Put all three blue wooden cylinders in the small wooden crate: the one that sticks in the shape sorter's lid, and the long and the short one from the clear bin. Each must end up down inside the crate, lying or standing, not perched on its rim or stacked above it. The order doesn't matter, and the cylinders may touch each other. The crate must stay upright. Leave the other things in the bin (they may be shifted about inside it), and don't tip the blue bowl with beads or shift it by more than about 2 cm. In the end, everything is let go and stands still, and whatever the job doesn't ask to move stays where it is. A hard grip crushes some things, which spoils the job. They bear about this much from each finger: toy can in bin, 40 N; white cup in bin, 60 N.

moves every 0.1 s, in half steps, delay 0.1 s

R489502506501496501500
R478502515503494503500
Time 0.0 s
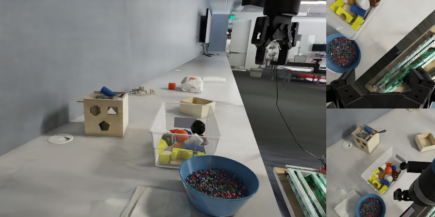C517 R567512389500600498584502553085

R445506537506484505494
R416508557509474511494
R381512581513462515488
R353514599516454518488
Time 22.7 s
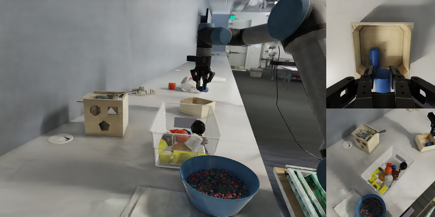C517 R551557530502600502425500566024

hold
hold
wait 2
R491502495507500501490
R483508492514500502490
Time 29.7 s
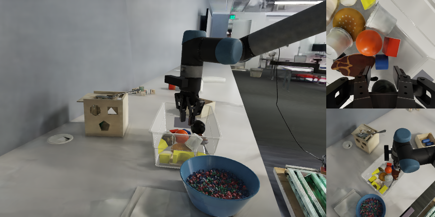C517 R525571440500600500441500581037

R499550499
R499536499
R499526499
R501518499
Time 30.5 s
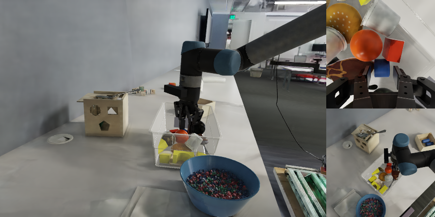C517 R525578440500600500441500581037

R500504500
R500502500500500500476
R500502500499500499477
R501502499499500499477
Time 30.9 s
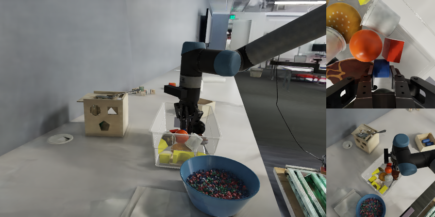C517 R525579440499600500441499581023

R501502499499500499477
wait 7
R501490499
R501478499
R501454499
R501432501
R502394510
R504366517
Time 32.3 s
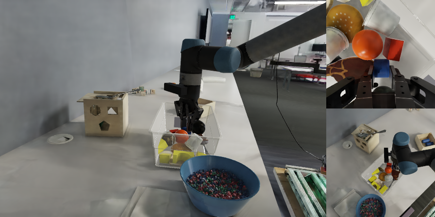C517 R525575440500600500441501581023

R510344533501496501490
R517332547
R528346585503492500490
R541364618503490500490
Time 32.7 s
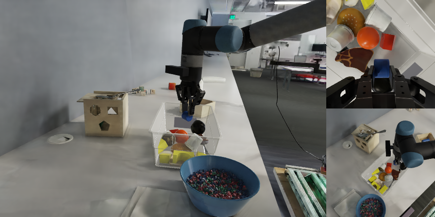C517 R526559443500600499440501580023

R553398653503486500490
R563428678504484498490
R568456696503484497490
R571474705503484497490
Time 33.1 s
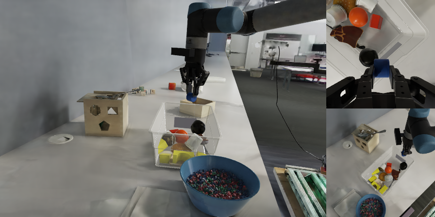C517 R531546460500600500436500577023

R574484710503484497490
R576490711501484499490
R574494713501484499490
R574496713501484499490
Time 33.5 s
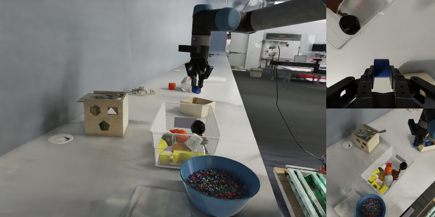C517 R539545485501600501431500573023

R574510710501484499490
R574524707503486497490
R566550681501488499490
R557572657501490499490
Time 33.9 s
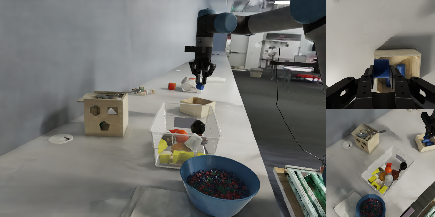C517 R547546510502600502427500568023

R544572615501494499490
R531566582
R521546551
R513526531
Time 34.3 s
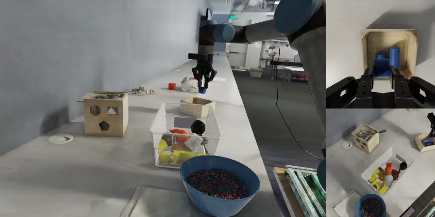C517 R553555525502600502425500566023

R508512518
R505504510
R505498507
R503496506
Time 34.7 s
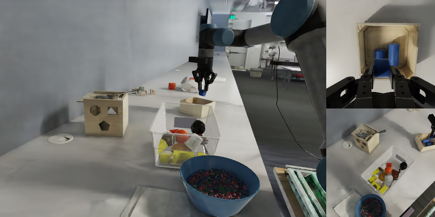C517 R554558528502600502424500566023

R502496504
R501496501
hold
hold
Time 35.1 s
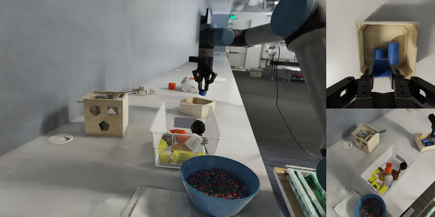C517 R554557528502600503424500566023

hold
R491502489
R482504481499500501490
R460510458496500502490
R440516438494500503490
R439536436496500504490
R443556441496500504490
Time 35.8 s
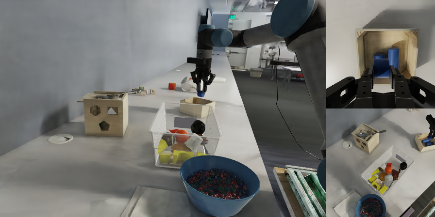C517 R550559525502600501424501566023

R460582458
R475600472
R484594482
R491588489
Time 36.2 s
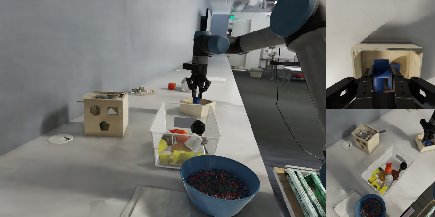C517 R545567519501600500425500566023

R494568492
R495552493
R496536496
R496526496
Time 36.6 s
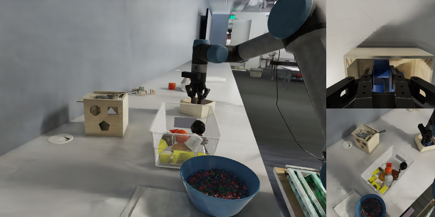C517 R545576519500600500425500566023

R496516496499500501514
R496512496499500501514
R496508496499500501514
R497506494499500501514
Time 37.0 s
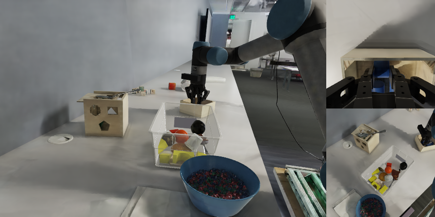C517 R545578519500600500425500566025

R498506496500500500511
R498504496
hold
hold
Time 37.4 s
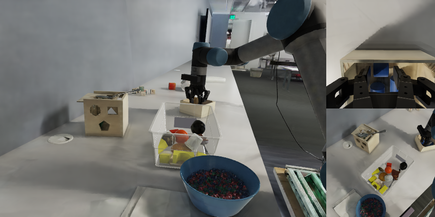C517 R545578518500600500425500566037

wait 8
R499486501
R499476501
R500448503
R502422504
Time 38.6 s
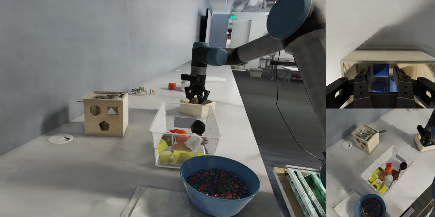C517 R544578518500600500425500566037

R509392511
R516372518
R524366527
R530368533
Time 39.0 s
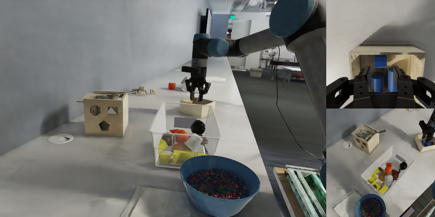C517 R545567519500600500424500566037

R528390531
R525412526
R519442517
R512464511
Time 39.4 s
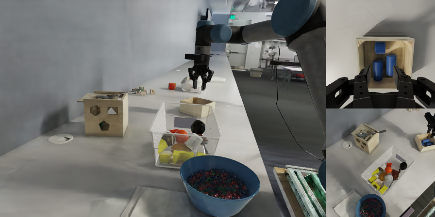C517 R548554523500600500424500566037

R507478507
R504486504
R504492501
R504494501
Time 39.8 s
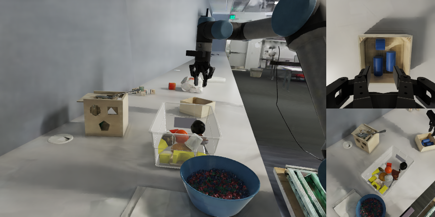C517 R549551524500600500424500566037

R503496500
R501496501
hold
hold
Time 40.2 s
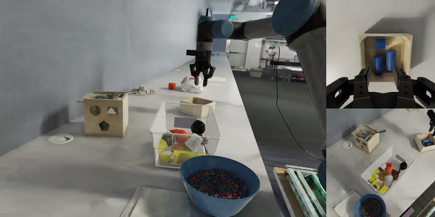C517 R549550524500600500425500566037

hold
hold
hold
hold
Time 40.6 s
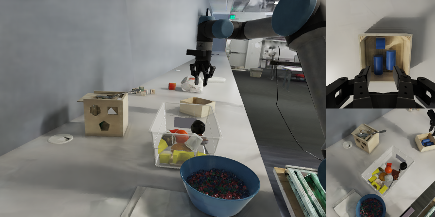C517 R549550524500600500425500566037

hold
hold
hold
hold
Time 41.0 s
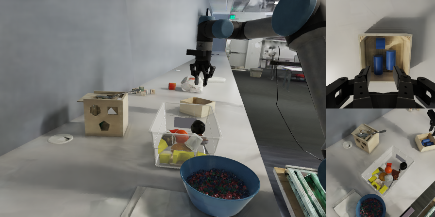C517 R549550524500600500425500566037

hold
hold
hold
hold
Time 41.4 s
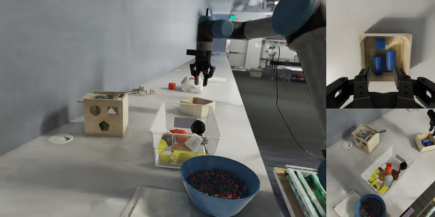C517 R549550524500600500425500566037

done
